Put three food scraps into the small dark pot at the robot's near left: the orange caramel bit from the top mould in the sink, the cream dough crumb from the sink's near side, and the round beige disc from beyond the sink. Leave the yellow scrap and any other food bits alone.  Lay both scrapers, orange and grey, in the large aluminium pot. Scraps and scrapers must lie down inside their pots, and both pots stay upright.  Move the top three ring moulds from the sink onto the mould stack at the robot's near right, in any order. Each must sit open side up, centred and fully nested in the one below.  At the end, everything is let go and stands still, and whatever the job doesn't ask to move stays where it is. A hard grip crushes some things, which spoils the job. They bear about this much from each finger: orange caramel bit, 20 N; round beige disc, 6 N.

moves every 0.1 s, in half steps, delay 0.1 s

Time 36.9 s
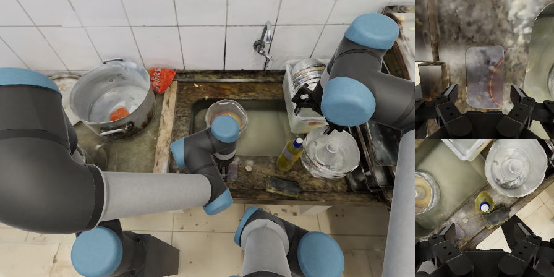C562 R569645340501600501572500431085 L509716334501600500503500600077

L498554500
L496542500
L496530500
L496516500
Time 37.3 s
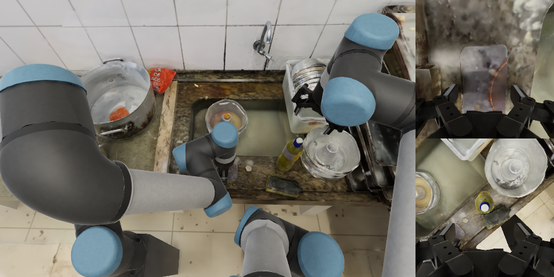C562 R569645340501600501572500431085 L510723334501600500503500600077

L496510500
L496506500
L496504500
L496504500
L496504500
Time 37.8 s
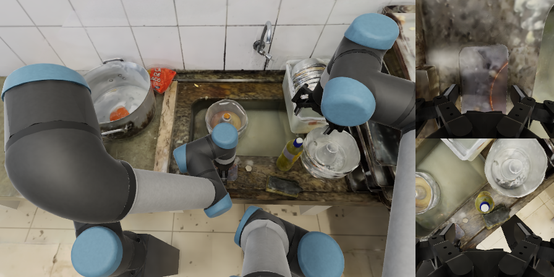C562 R569645340501600501572500431085 L509724334501600500503500600077

L498502500
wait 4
L500500500
L500502500
hold
L500504500
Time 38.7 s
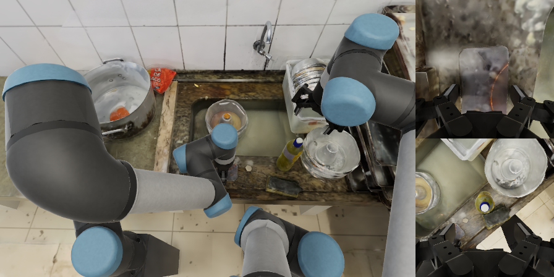C562 R569645340501600501572500431085 L509724334501600500503500600077

hold
hold
L498504500
L498504500
L500500500
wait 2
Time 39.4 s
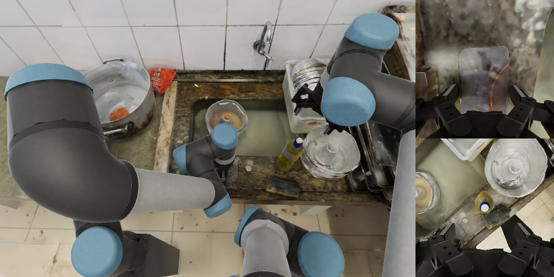C562 R569645340501600501572500431085 L509724334501600500503500600077

hold
L500498500
L500496500
L500496500
L502496500
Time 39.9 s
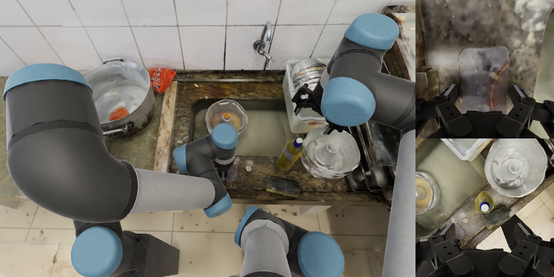C562 R569645340501600501572500431085 L509724334500600500503500600077

L502496500500500498491
L502496500500500498491
L502496500500500500491
L500494498
